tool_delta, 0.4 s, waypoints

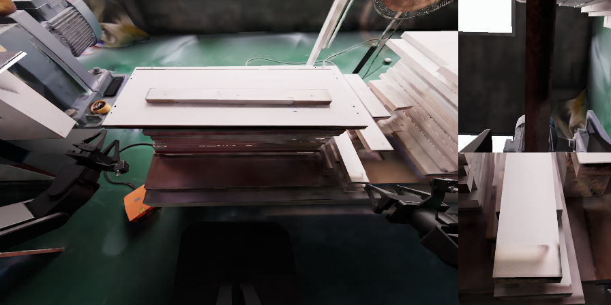R 444 421 122, 3 53 85, 100 1 -4, 81. L -375 364 267, 15 -1 99, 0 100 0, 52. Base. Camera 588, -1 86 51, 100 1 0

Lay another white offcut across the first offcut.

R523497625500500499501 L500500500500500500501 B500500500
